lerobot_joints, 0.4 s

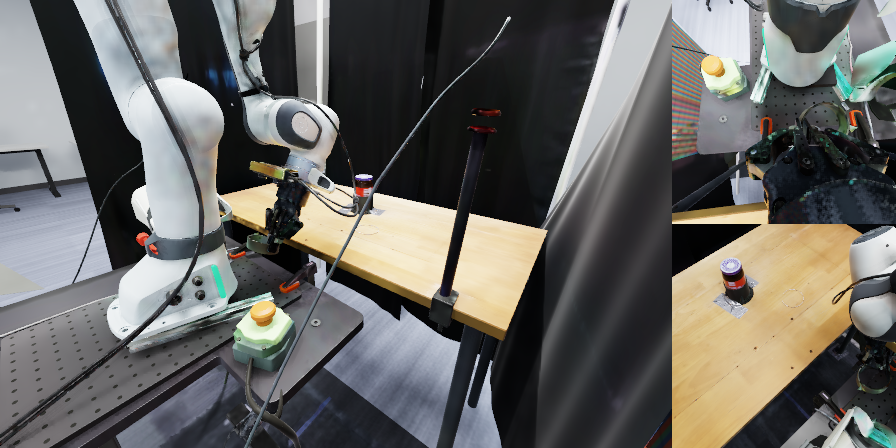R joints -3 -11 -1 -172 -1 130 -1, 156 -17 75, -53 2 -85, 6 100 -2, 5. Camera -164 -537 383, 66 64 -39, 69 -72 0
{"j1.pos": -3.4, "j2.pos": -11.2, "j3.pos": -1.2, "j4.pos": -171.7, "j5.pos": -1.4, "j6.pos": 130.4, "j7.pos": -0.9, "grip.pos": 6}

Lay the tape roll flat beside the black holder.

{"j1.pos": -3.5, "j2.pos": -5.0, "j3.pos": -1.9, "j4.pos": -160.9, "j5.pos": -1.4, "j6.pos": 126.6, "j7.pos": -1.9, "grip.pos": 0}
